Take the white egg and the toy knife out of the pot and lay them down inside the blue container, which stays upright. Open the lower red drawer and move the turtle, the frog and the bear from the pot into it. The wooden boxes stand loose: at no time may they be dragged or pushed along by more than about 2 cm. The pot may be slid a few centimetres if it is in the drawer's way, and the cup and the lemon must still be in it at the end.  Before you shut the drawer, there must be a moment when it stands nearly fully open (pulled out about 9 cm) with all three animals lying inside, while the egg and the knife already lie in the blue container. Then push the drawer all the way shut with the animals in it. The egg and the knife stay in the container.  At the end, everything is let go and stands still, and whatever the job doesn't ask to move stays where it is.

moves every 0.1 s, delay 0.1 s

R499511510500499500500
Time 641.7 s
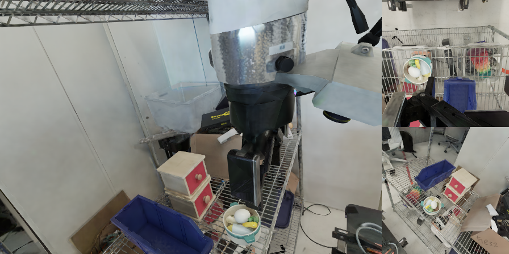C521 R516552307498599511440507420089e626465253

R498522520499498500500
R498522521
R497528528499496500495
R496530532499495500495
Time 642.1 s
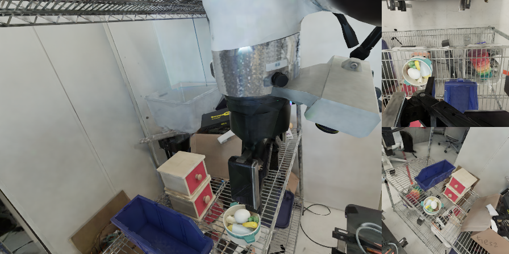C521 R516557310498600509440506420089e624465255

R496534536500495500495
R497527531500495500500
R497529532500495500500
R496529533500495500500
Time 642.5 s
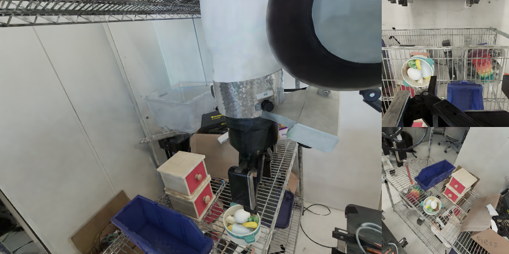C521 R515566318498600507443505418083e618465260

R496532536501494500500
R496526530501495500500
R496528531500495500495
R495529533500495500495
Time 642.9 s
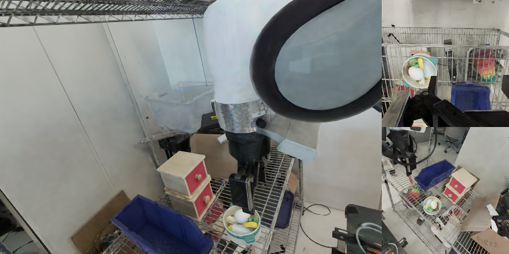C521 R515575325499600506445504416083e613465266

R494531538500494500495
R493525533501495500500
R492527535500495500500
R492528536500495500500
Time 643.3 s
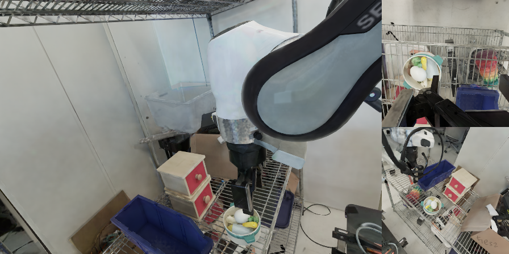C521 R515584333499600505448503414078e607467272

R492531539500495500500
R493525534500495500500
R492527535500495500495
R491529536501495500495
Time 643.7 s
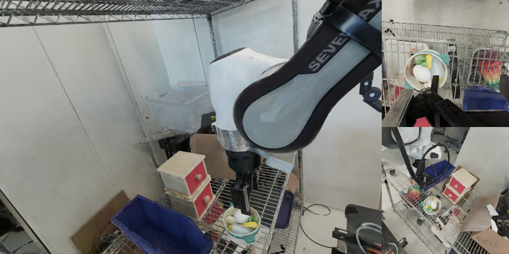C521 R515593340499600503451502413078e601469279

R491532539501494500495
R492526534501495500500
R493528535500495500500
R492529537500495500500
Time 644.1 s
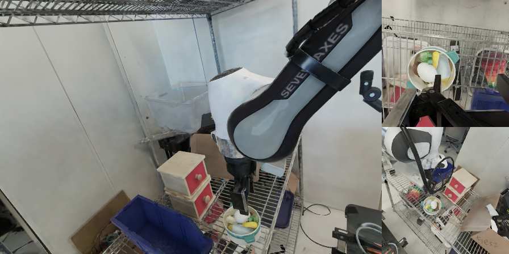C521 R514602348499600502454502411073e595473286

R492532541500494500500
R492526535500495500500
R492529536500495500495
R492528535500495500495
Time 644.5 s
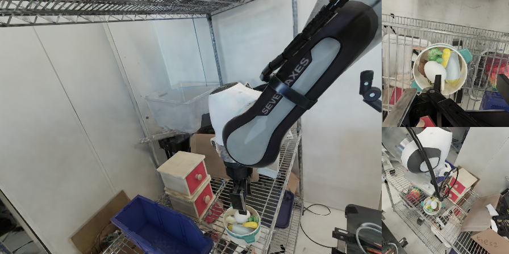C521 R514610356500600501457500410072e589478293

R492527534501495501500
R492525533501496501500
R493518527501496501500
R493514524501496500500
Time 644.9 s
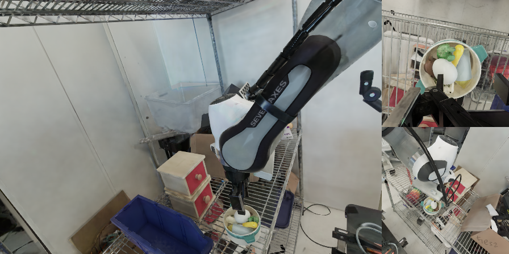C521 R513618363500600499460500409067e585483299

R494511521501497500500
R495509520501497501500
R496508518501497500500
R497507517501497500500
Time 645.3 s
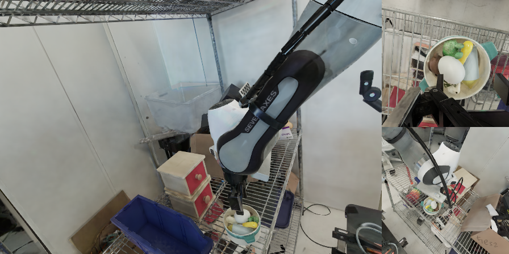C521 R512622366500600499461499408067e583487303

R497507516501497500500
R497507516501497500500
R497506516501497500500
R498504514
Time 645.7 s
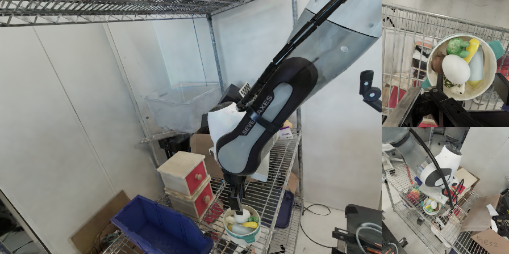C521 R511624369500600499462499408067e582489305

R498502512
R499500510
R499499509
R499498508
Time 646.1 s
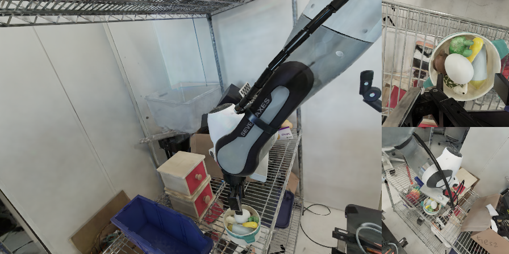C521 R511626370500600498462499407067e582490306

R499498508
R499499507
R500500505
R500500503
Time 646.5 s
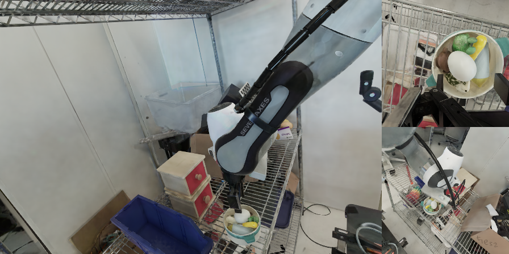C521 R511625371500600499464500407067e582490306

hold
hold
hold
hold
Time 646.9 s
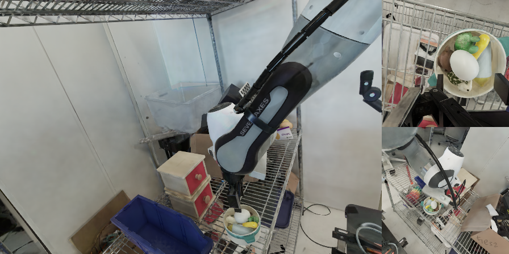C521 R511625372500600500464500407067e581491306

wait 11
R498512499
R497521499
R496524499
R494527501
R492526503
R491521505502500502500
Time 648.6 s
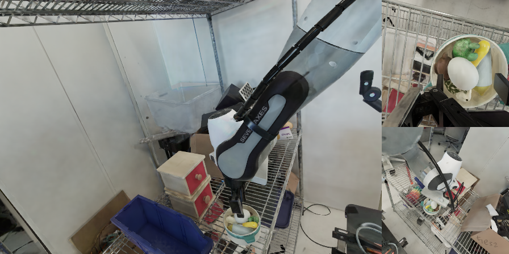C521 R512631371502600498464498407067e580493308

R492519505503500502500
R492517506503500502500
R493515505503501502500
R493513505503501502500
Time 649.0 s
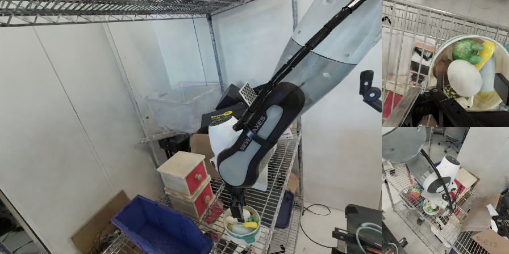C521 R511635371502600498465498406067e578496309

R494513505503501502500
R494513505503501502500
R494513505503501502500
R494511506503501502500
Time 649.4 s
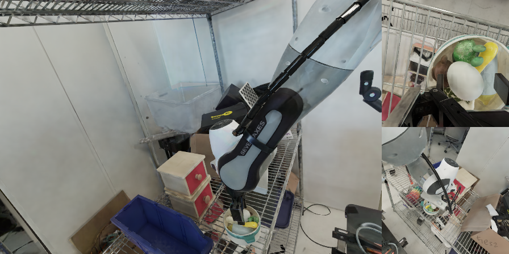C521 R511638370502600498465498406067e578498310

R494508506503501502500
R494506506503501502500
R495504505503501502500
R495504505503501502460
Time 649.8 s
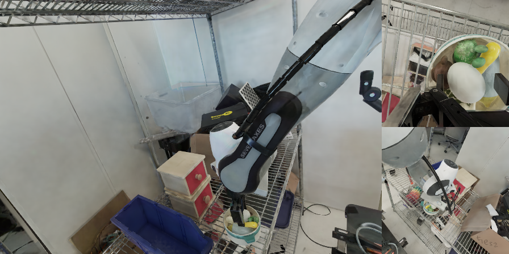C521 R511639371501600498465499406067e577499311

R497504504502501501460
R498503502501501501460
R499502501501501500460
R499500501500501500460
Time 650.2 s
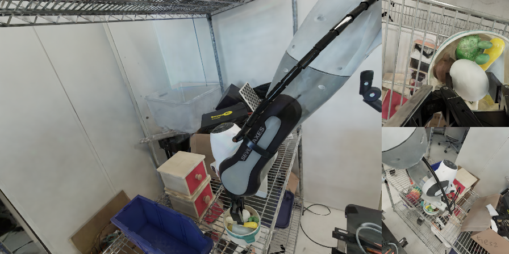C521 R510640372500600500465500406048e576499311

R500500500500501500460
R500499500500501500460
hold
hold
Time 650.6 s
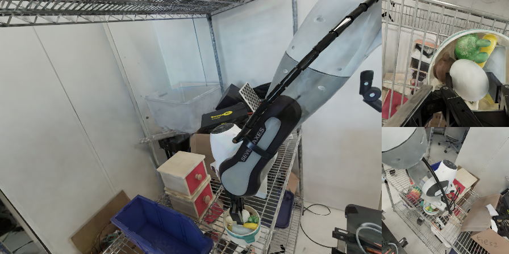C521 R510641372500600500464500407048e576499311

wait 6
R503488497500499500490
R506476494500498500490
R505455494500492500490
R506437492499486500490
R497430483499479499490
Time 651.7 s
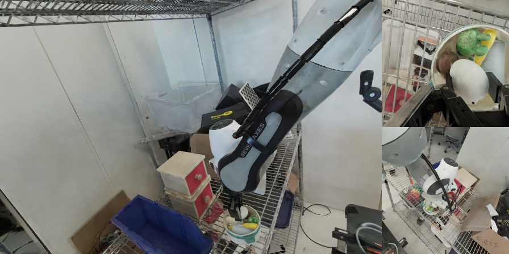C521 R509635373499600502466501406048e578497309

R488430475499475499490
R480445469499475499490
R475461467499477500490
R473473469499479500490
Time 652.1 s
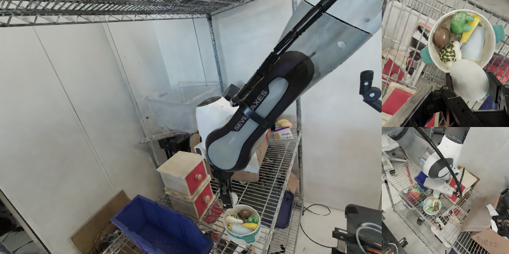C521 R501616369497600503486503401048e581489304

R482484477499484499490
R479485480500483499490
R476483481500482499490
R469480479500481499490
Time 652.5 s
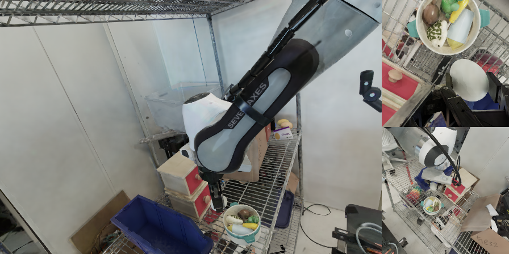C521 R493611362495600504501504400048e581487301

R476483483500485499490
R472486486500484499490
R468489490501482499490
R463491491501480499490
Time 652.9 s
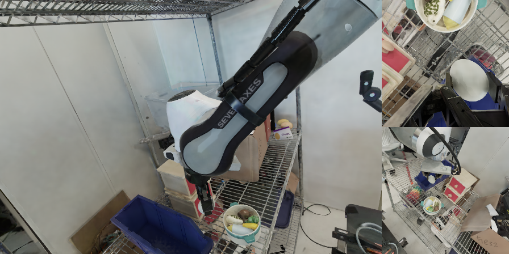C521 R484606357494600505516506401048e579487299

R457496496503480501490
R453501500504480502490
R453505504505481503490
R451508509506481503490
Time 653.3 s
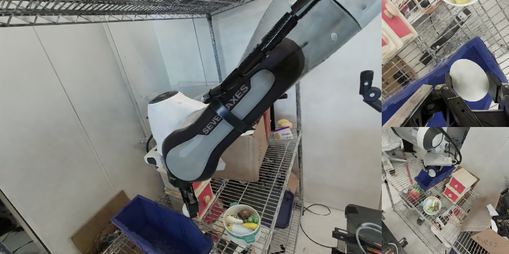C521 R472604355491599509532511406048e575491299

R449510513506482504490
R447511515507482505490
R459510513505486505490
R459512514505485505490
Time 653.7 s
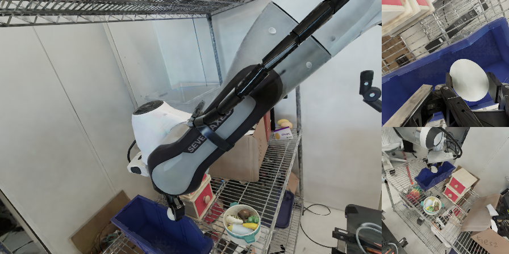C521 R459606357486598514546519413048e569498301

R457513515506484505490
R454514516506482505490
R455523515505485505490
R459532515503489504490
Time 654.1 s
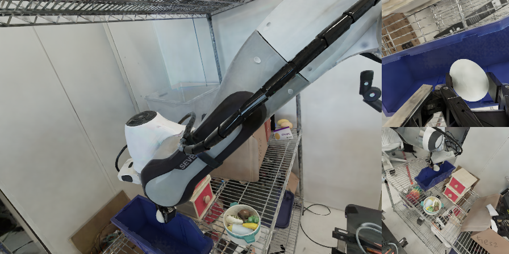C521 R448609360480596518556526422048e564507303

R463538515502492503490
R470543515502494503490
R475546516501496502490
R479548516501497502490
